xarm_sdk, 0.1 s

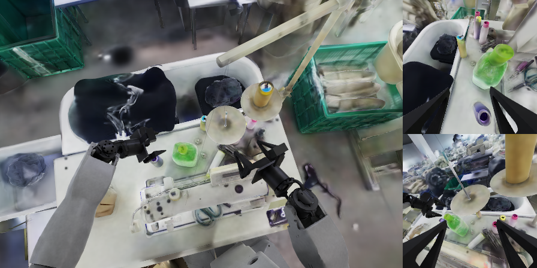R 364 -237 337, 93 2 -36, -10 -95 -31, 89. L 577 -17 182, -14 -74 -66, -98 18 0, 72. Camera 329 -40 1041, 21 -14 -97, -55 -83 0
right.set_servo_cartesian([364.1, -236.8, 336.7, -139.1, -61.6, -43.3])
right.set_gripper_position(844)
left.set_servo_cartesian([577.0, -16.7, 181.6, -179.7, -48.9, -100.8])
left.set_gripper_position(684)

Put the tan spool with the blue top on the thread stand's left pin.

right.set_servo_cartesian([363.3, -235.0, 334.7, -139.1, -61.6, -43.3])
left.set_servo_cartesian([589.4, -38.4, 185.2, -179.8, -48.1, -99.9])
left.set_gripper_position(697)
